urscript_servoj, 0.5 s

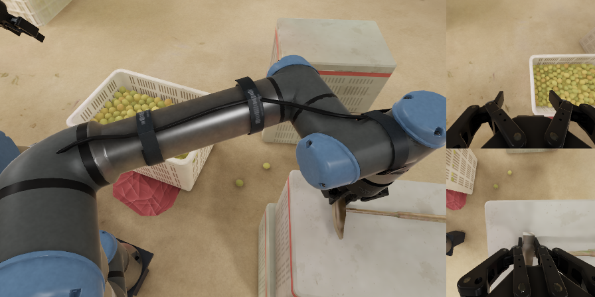R joints -140 -101 -74 -92 95 -66, 399 -659 513, 8 4 -100, 47 -88 0, 24. L joints -45 -54 -111 -85 71 41, 347 360 577, 46 10 -88, 22 -98 0, 88. Camera 42 -585 1073, 48 32 -82, 56 -83 0
servoj([-2.4479, -1.7687, -1.2978, -1.6095, 1.6535, -1.1492]) # right
rq_move(184) # right
servoj([-0.7862, -0.9346, -1.9306, -1.4895, 1.2344, 0.7208]) # left
rq_move(0) # left

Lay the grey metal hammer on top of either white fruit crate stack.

servoj([-2.4478, -1.7672, -1.3198, -1.5885, 1.6532, -1.1492]) # right
rq_move(255) # right
